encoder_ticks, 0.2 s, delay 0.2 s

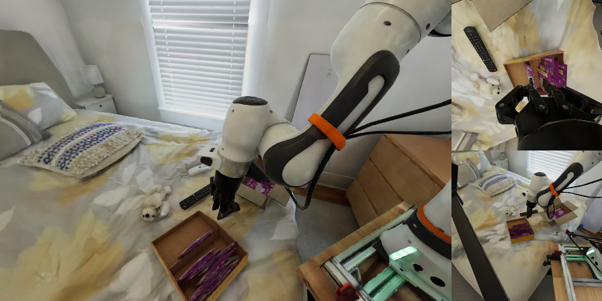R joints 20 24 35 -129 -17 157 -28, 314 492 183, 1 20 -98, -100 -6 -2, 34. Camera 26 615 624, 74 -36 -56, -42 -91 4
2272,2316,2442,579,1853,3837,1731,34

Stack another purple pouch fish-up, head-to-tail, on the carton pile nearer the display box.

2449,2473,2330,700,1681,3986,1748,40
